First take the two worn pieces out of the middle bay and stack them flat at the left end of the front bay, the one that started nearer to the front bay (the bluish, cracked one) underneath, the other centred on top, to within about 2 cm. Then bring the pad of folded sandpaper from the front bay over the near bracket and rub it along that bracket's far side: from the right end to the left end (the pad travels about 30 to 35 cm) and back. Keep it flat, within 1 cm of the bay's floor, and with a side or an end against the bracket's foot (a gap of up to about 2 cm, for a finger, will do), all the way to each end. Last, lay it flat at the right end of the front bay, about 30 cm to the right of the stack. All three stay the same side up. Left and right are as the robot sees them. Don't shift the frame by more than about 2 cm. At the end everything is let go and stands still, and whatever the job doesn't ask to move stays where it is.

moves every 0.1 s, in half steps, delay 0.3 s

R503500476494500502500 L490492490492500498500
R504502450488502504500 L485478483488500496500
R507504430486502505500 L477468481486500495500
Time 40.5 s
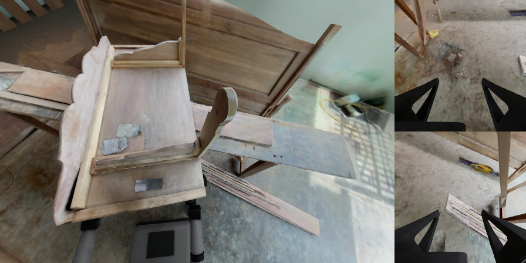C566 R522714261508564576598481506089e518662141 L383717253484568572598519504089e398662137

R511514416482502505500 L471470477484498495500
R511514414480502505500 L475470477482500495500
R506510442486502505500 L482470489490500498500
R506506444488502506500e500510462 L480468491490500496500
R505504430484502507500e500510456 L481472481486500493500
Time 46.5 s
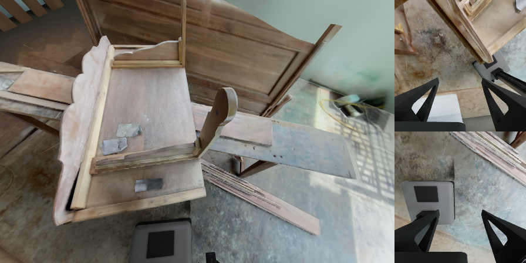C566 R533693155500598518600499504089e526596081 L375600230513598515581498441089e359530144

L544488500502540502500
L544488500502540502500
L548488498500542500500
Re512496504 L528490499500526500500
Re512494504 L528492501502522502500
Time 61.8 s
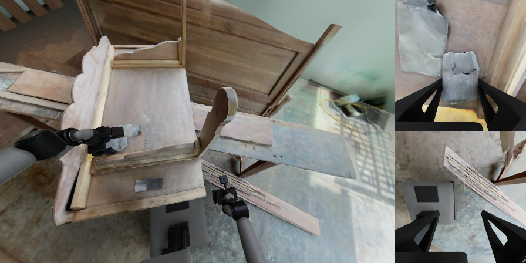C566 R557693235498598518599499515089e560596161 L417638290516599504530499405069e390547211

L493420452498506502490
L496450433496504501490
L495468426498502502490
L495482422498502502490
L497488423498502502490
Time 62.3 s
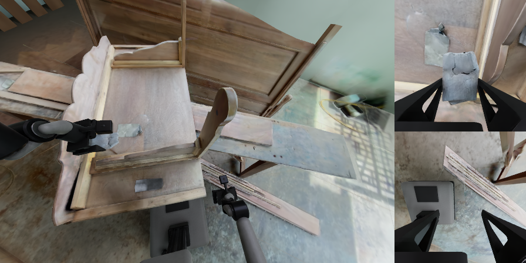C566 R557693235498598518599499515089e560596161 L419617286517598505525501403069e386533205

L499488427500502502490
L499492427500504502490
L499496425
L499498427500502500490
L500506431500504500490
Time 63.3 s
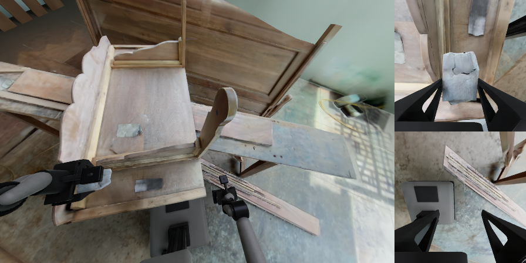C566 R557693235498598518599499515089e560596161 L423618249517599502517499402069e385518183

L494544497
L504524499e504506517
L502518498e506500515
L499510510
L499508518506502501490
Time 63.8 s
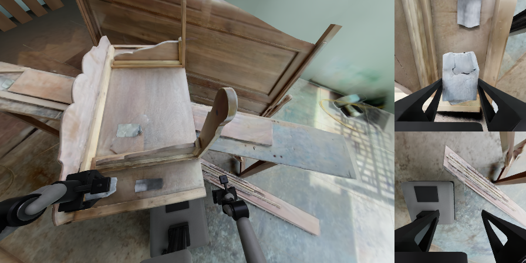C566 R557693235498598518599499515089e560596161 L422630244517599501516498401069e384522184

L499514504
L500514500
L500514498
L500512500
L500512500
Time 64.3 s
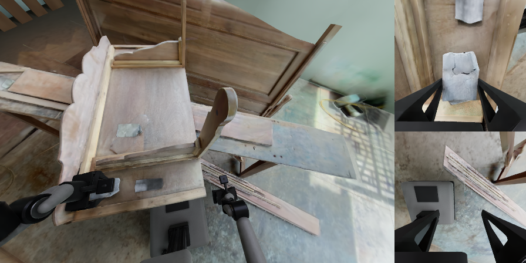C566 R557693235498598518599499515089e560596161 L422634245516599501516499401069e384524187

L500506500
hold
hold
hold
hold
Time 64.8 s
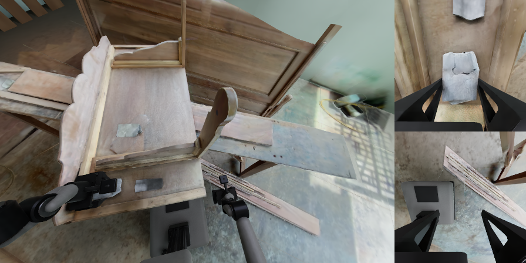C566 R557693235498598518599499515089e560596161 L422637244517599501516498401069e384526189

L498498502500502500522
L498498502500502500522
L498498500500500500520
hold
hold
hold
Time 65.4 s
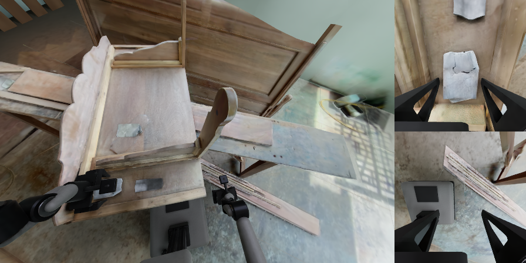C566 R557693235498598518599499515089e560596161 L422637245516599502515499401087e384526188

hold
L500476500
L500456500
L500422502
L495402503
L496410526500500502500
L497430546
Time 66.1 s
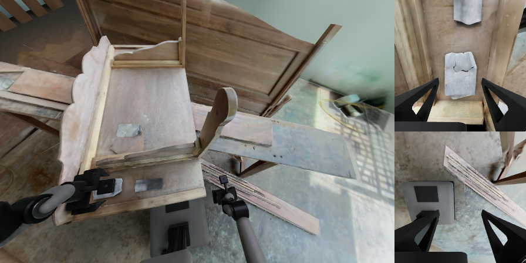C566 R557693235498598518599499515089e560596161 L423633245517599501514499401089e384524187

L507454562500502500500
L517472563
L516486567
L518492569500502500500
L518494569e507520558
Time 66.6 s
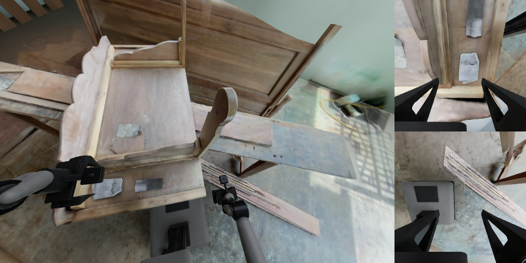C566 R557693235498598518599499515089e560596161 L424615256517599501513499401089e386517187

L518498567e509520560
L517494571
L520496570498502500500
L520498570
L518500569500504500500
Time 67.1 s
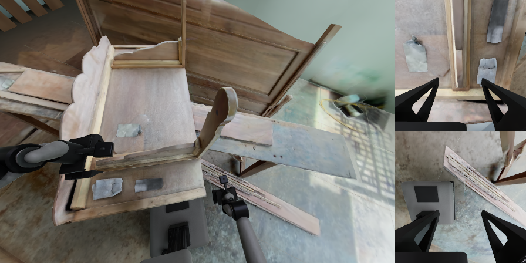C566 R557693235498598518599499515089e560596161 L426614272517599502512500401089e386523199

L518500569
L518504567
L522506568
L522506568
L520512566498504498500
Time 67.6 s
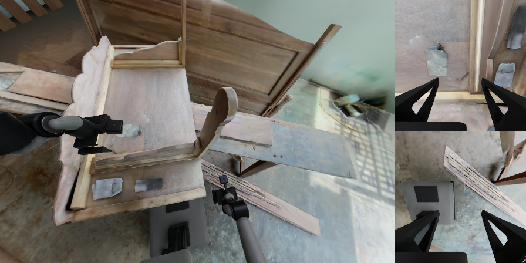C566 R557693235498598518599499515089e560596161 L429614291516599502512500401089e391530213

L521516564
L517512537
L517522523
L511532522498504500500
L509536524
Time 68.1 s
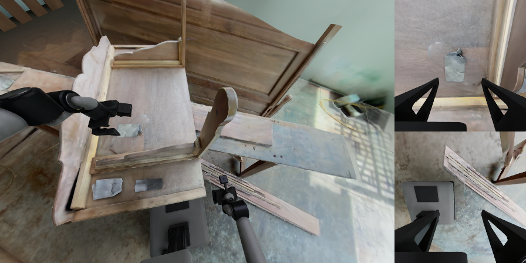C566 R557693235498598518599499515089e560596161 L432616307517599502511500401089e398538224

L511532510
L510524503
L504522501
L500518502
L502514502
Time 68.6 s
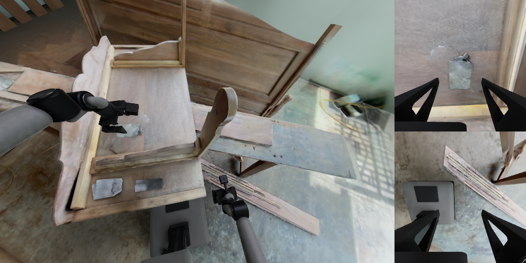C566 R557693235498598518599499515089e560596161 L433623311517599500509499400089e402542228

L504512503
L504514503
L501514504
L502508502
hold
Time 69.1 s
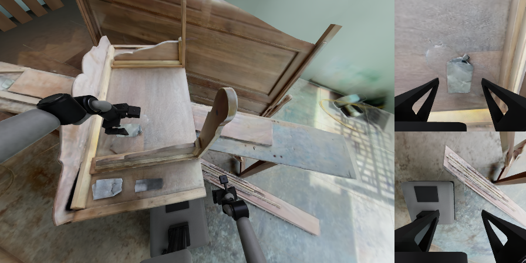C566 R557693235498598518599499515089e560596161 L433628311517599500509498400089e403545229

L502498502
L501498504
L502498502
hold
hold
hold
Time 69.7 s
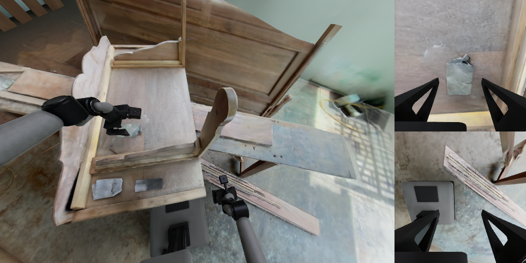C566 R557693235498598518599499515089e560596161 L433629311517599500509498400089e404547229

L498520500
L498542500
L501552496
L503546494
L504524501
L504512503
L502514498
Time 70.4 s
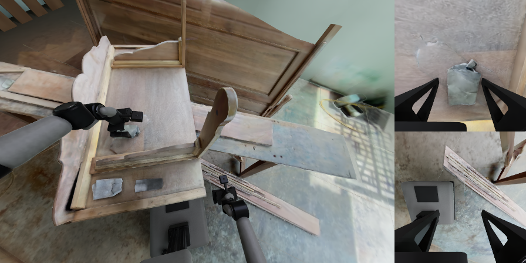C566 R557693235498598518599499515089e560596161 L433637310517599500509498400089e405550230

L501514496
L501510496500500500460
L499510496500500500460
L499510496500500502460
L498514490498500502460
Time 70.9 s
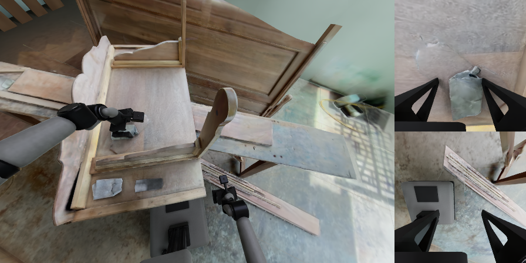C566 R557693235498598518599499515089e560596161 L433638312518598501509499400083e406551231

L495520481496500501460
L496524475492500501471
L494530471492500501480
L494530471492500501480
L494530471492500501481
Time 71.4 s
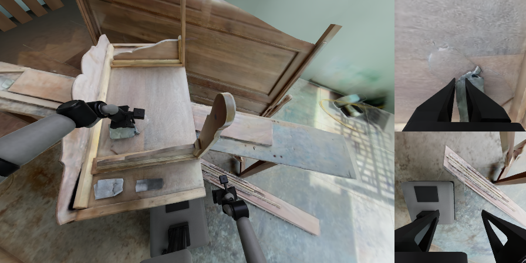C566 R557693235498598518599499515089e560596161 L434635315518598505508504400020e406551231

L493510469490500500490
L493488469490500502490
L487452450491498503482
L479426438494496501486
L470416429496494501490
L466416428497492504494
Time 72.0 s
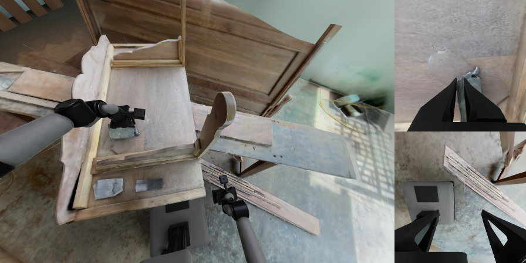C566 R557693235498598518599499515089e560596161 L436632313518598504506503400012e404548229

L476428432497494504494
L481444438500496502494
L481460437
L480468430
L480476430498494502494
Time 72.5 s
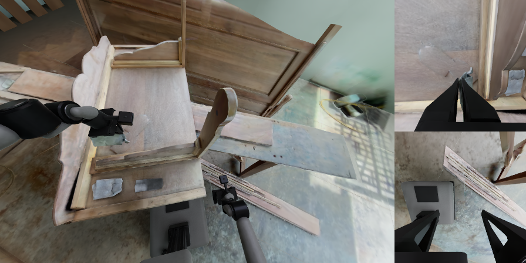C566 R557693235498598518599499515089e560596161 L434615296518598501509500400007e394534218

L480482428498494502494
L481494424498494500494
L481502422500494500495
L482510418496494501500
L484520419494494501500
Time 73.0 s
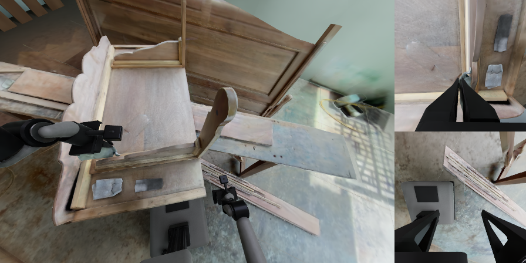C566 R557693235498598518599499515089e560596161 L431609278517598502510501400005e388524204

L484534407490494499500
L483546398486494498496
L484562390482492499495
L489574385478492497494
L495580382477494495494
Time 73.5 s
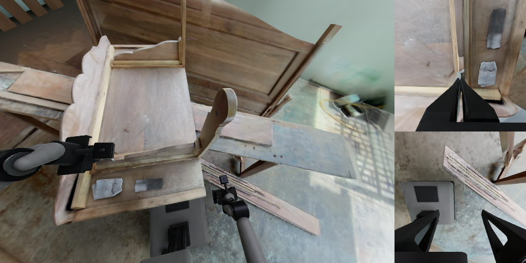C566 R557693235498598518599499515089e560596161 L429609268516598512511510401006e386519194

L497588382473494494493
L498592389471494494492
L499580409477494495492
L495522481
L493510505
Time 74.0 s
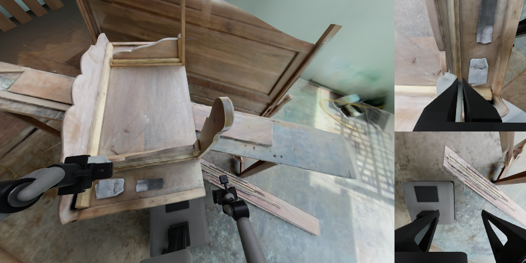C566 R557693235498598518599499515089e560596161 L428620254516598508512506401004e386518188

L500500500
L500500500
hold
hold
hold
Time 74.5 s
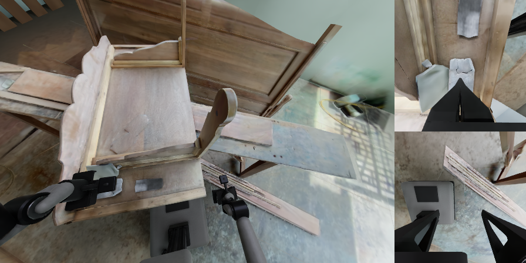C566 R557693235498598518599499515089e560596161 L427628246517599502516499401000e385521188

hold
hold
hold
hold
hold
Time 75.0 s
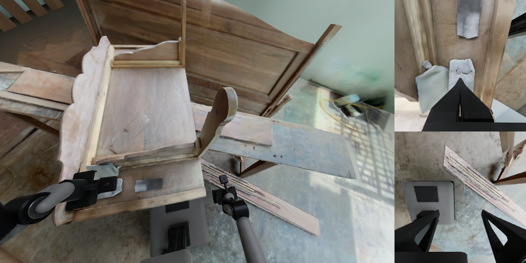C566 R557693235498598518599499515089e560596161 L427628246517599502515499401000e385521188

hold
hold
hold
hold
hold
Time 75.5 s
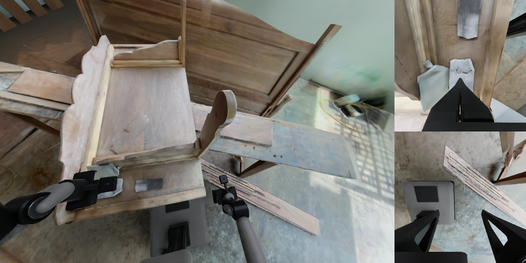C566 R557693235498598518599499515089e560596161 L427628246517599502515499401000e385521188

hold
hold
hold
hold
L483488507499504504514
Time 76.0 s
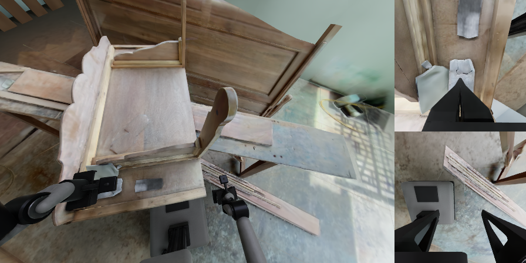C566 R557693235498598518599499515089e560596161 L427628246517599502515499401000e385521188

L466478513499506510514
L447468526500508514526
L436466535500508516515
L433476540500506514515
L443484540500504510508
L464492527499502504505
L480496525
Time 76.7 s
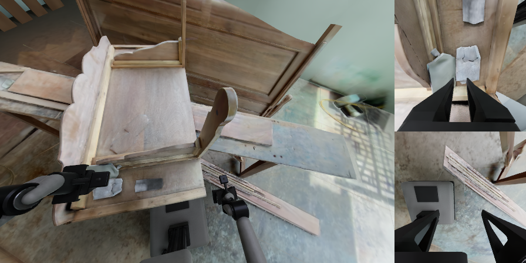C566 R557693235498598518599499515089e560596161 L418623251509600499510498400027e386519188

L482500526
L480502525
L485504516
L490504513
L493504509
